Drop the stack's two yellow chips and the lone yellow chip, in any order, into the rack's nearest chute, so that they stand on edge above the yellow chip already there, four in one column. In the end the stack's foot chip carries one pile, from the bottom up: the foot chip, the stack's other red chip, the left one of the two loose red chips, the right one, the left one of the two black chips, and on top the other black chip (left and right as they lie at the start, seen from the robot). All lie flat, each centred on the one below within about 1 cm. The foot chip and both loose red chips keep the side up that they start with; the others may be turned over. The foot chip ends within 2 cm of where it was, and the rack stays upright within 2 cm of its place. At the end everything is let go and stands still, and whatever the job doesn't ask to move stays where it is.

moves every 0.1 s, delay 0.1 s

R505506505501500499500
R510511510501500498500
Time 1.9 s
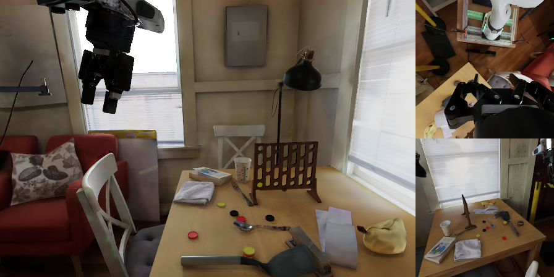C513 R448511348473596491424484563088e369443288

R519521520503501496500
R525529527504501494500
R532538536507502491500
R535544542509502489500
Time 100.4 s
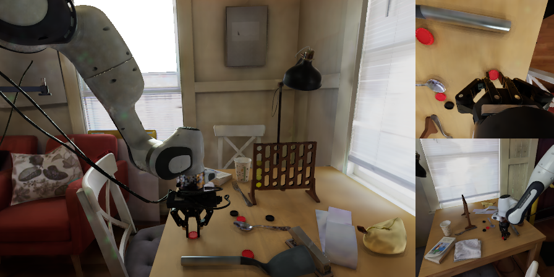C513 R486616399500600500400500497031e426470340

R498500499500500500491
R498500499500500500491
R498500499
R499500499
R499500498
R499500498
R499490498
R499481499
R504465496
R508451492
R524445480
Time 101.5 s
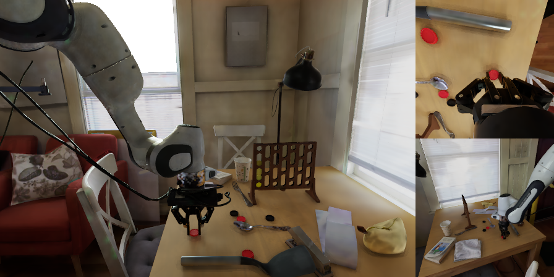C513 R488611400501600501400502497031e425468338

R537445468
R551457459499499503490
R560471456499498503490
R559486460500498504490
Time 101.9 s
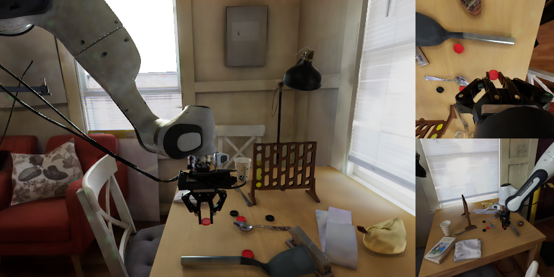C513 R502598390504600499400503499031e424464333

R556497466501497504490
R550509475501497505490
R546517480502497505490
R538524487502498505490
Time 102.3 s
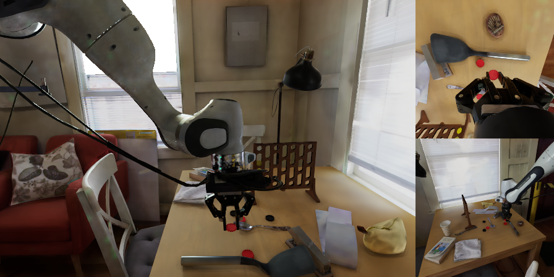C513 R518597378504600498400504499031e430467329

R531529491502498505490
R521530497502498505490
R513529501502498505490
R508523504503498504490
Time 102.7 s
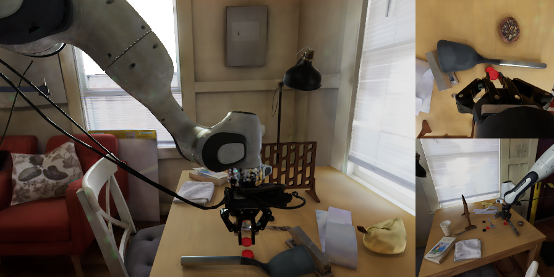C513 R525606374503600497400503499031e436474330

R505518505503498503490
R505510505503498503490
R505504505503498502490
R505500505503498502490
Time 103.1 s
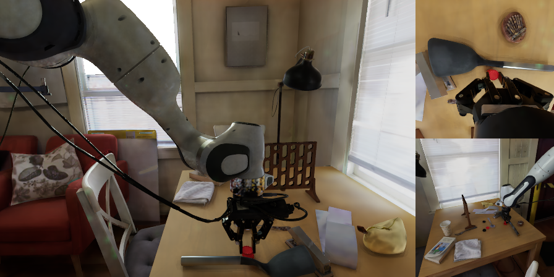C513 R525610374501600497400501499031e438477331

R505499505503498502490
R504499505503498502490
R503500504503498502490
R502501503503498502490
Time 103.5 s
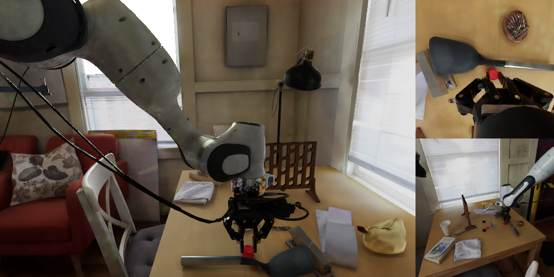C513 R526610375501600498400501498031e439478331

hold
hold
hold
R497499502
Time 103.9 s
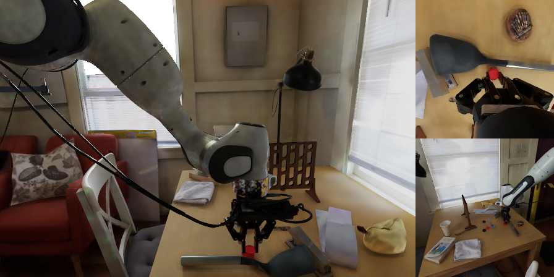C513 R527611375500600500400500497031e439479330

R497498502
R498498501
hold
hold
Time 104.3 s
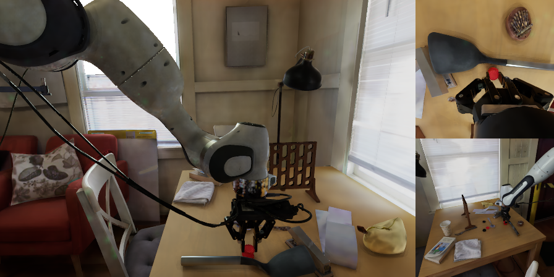C513 R526610376500600500400500496031e439479330

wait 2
R499502500
R499504500
R499506500
R499508500
R499508500
R500507501
R500505501
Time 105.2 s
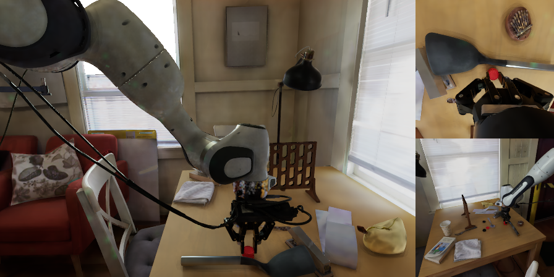C513 R526612376499600500400499496031e440479330

R501504501
R502503501
R502503501
R502503501
R502502501
R502502501500500499514
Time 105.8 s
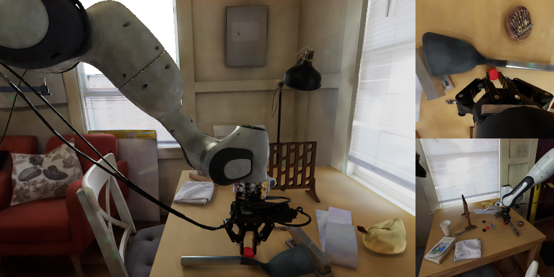C513 R526612375499600500400499496031e440480330

R503501501500500499513
R503500501500500499513
R502500501
hold
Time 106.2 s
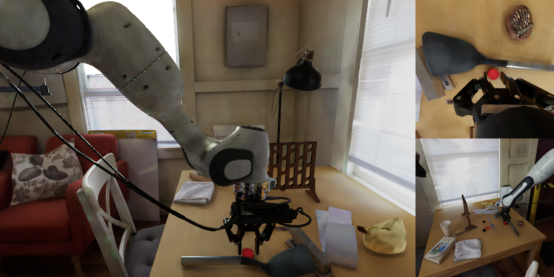C513 R526613376499600500400499496044e440480331

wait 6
R500491500
R500482500
R500469506
R499458512
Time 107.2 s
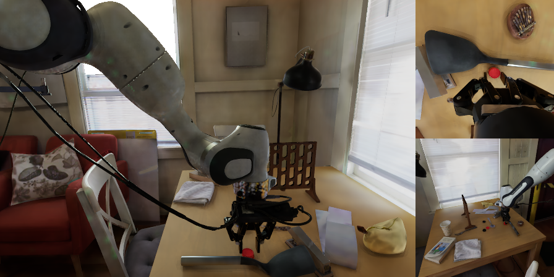C513 R528611377501600501400501496044e439479331

R496454529
R494455545
R493466558499502502500
R494478564498502503500
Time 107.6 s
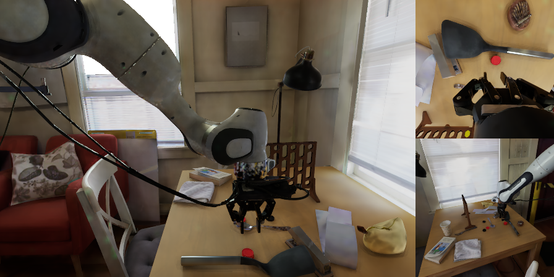C513 R528599389502600502400502495044e437478334

R497492561498502503500
R501503557498502503500
R505513550498502502500
R507519544498502502500
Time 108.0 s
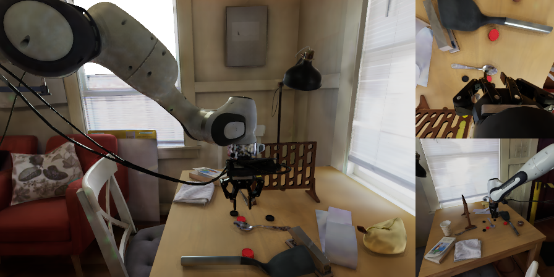C513 R526596408501600502400501495044e436484342

R507524534498502502505
R507526526498502502505
R506526515498502502500
R505525507498502502500
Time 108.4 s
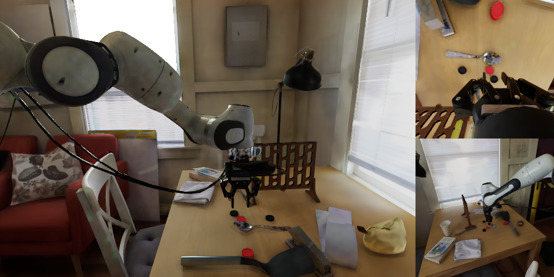C513 R526604419501600502400501495049e438494347

R504519501498502501500
R503514498498502501500
R502507498
R502502498
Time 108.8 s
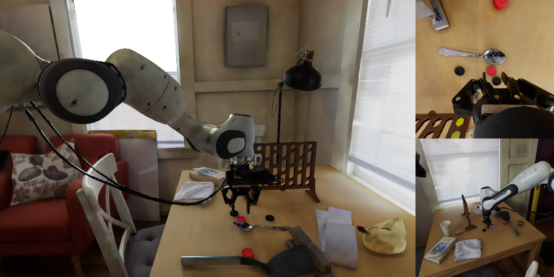C513 R527610420500600502400500496049e440500349

R502499497
R501498497
R501498496
R500498496
